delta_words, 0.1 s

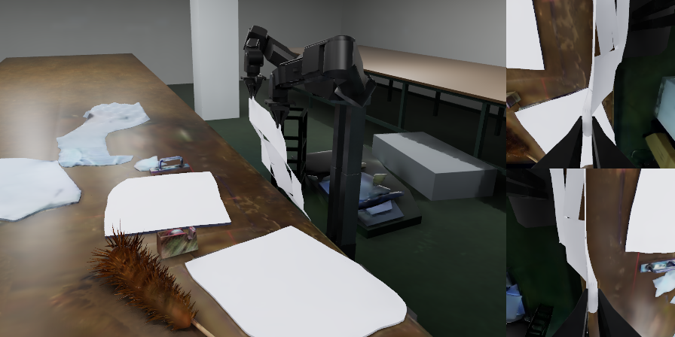R -2 395 2010, -3 100 -1, -97 -4 -25, 9. L 96 427 1635, -2 100 0, 97 2 24, 8. Base. Camera 787, 0 34 94, 100 0 0

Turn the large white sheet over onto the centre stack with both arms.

R tipaway 0 close 4 L right 0 tipaway 0 close 5 B505492498
